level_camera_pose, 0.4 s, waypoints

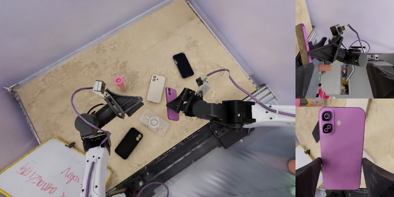R 118 681 107, -58 67 46, 73 68 -6, 71. L -33 571 106, 77 0 63, 0 -100 0, 90. Camera 837, 0 98 20, 100 0 0
R529670277442567546573568494071 L492643276577500563500400500090

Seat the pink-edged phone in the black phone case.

R518652274415536538539592499058
